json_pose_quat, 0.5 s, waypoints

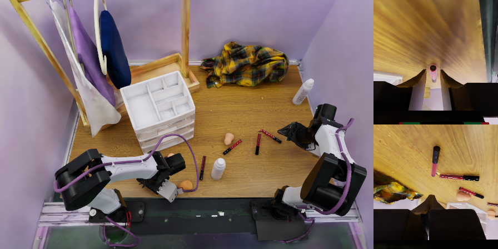R 286 -352 96, 38 13 -92, -81 52 -26, 0. L 138 211 15, 13 23 -96, -84 54 2, 27. Camera -160 45 958, 50 -1 -87, -1 -100 0
{"right": {"position": [0.286, -0.352, 0.096], "rotation": [0.201, -0.487, 0.849, -0.038], "gripper": 0.000}, "left": {"position": [0.138, 0.211, 0.015], "rotation": [0.114, -0.475, 0.869, 0.071], "gripper": 0.027}}

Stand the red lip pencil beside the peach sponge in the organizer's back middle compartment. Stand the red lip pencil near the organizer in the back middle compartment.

{"right": {"position": [0.286, -0.353, 0.096]}, "left": {"position": [0.122, 0.229, 0.099], "rotation": [0.086, -0.687, 0.722, -0.004], "gripper": 0.028}}
